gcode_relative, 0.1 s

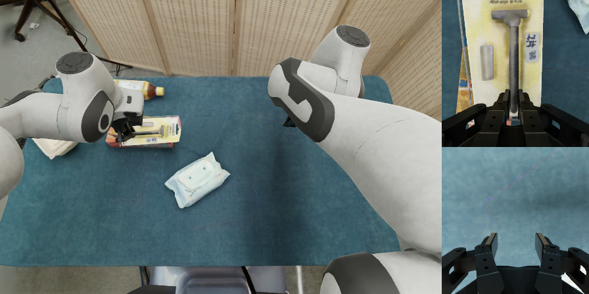R 641 -204 163, 1 14 -99, -99 12 0, 47. L 569 289 137, 1 1 -100, -99 -10 -1, 9. Camera 246 -19 852, 37 2 -93, 6 -100 0

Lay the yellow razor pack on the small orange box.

T2 G91 G1 X7.1 Y12.0 Z-0.8 A0.0 B0.0 C-1.7 S0.0
